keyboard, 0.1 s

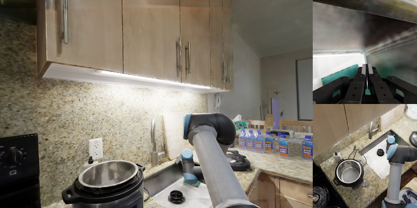R 228 538 1090, 13 74 66, 70 -54 47, 1. Camera 599, 0 0 100, 100 2 0

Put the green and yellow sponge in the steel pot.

> f1 w1 x1
